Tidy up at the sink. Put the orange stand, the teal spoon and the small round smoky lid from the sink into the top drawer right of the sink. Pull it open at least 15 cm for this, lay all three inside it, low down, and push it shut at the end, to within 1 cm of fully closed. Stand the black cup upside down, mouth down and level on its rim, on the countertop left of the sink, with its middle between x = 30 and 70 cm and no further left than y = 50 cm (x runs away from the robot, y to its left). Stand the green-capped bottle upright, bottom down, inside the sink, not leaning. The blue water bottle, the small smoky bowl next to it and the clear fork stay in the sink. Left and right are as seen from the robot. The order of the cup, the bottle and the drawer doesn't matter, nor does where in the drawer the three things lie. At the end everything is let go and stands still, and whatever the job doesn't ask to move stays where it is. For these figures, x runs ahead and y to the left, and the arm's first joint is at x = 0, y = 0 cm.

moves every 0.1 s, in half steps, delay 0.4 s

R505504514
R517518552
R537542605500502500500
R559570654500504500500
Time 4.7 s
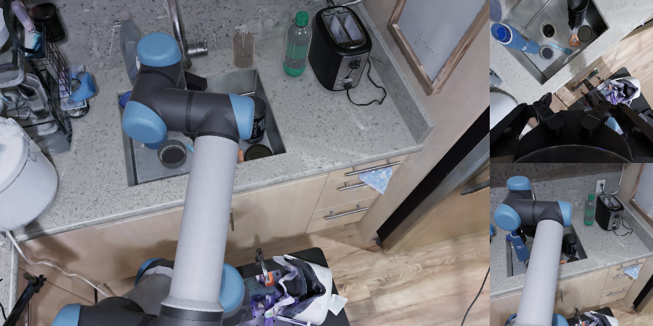C561 R460700377500600499591500458085

R581598685
R597624697500504500500
R609648693500506500500
R616664676500506500500
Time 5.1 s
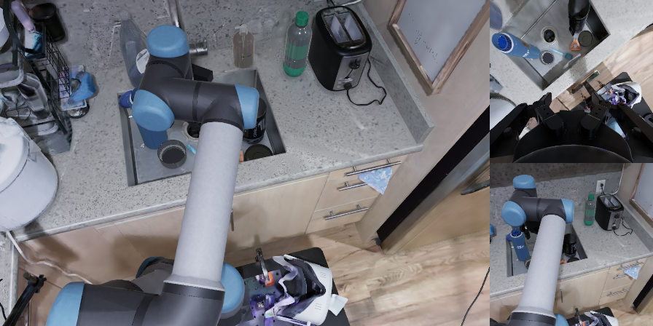C561 R464704389500600499590500457085

R614668650500506500500
R601656616
R580628582
R552584548
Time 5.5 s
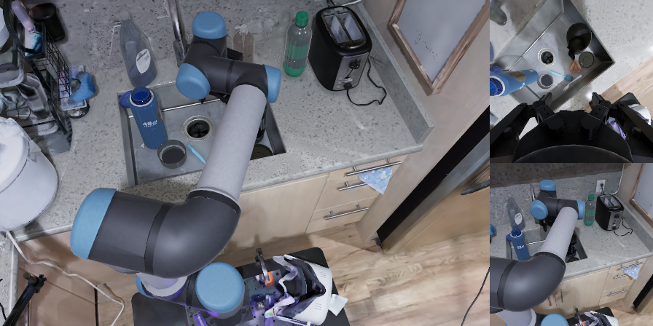C561 R482727424500600500589500454085

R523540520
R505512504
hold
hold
